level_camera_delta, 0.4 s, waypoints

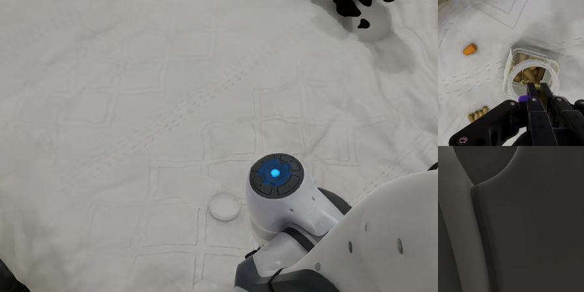R 116 877 421, 13 98 13, -91 18 -38, 9. Camera 1011, 0 79 61, 100 0 0

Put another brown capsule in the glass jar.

R503527504500500500491
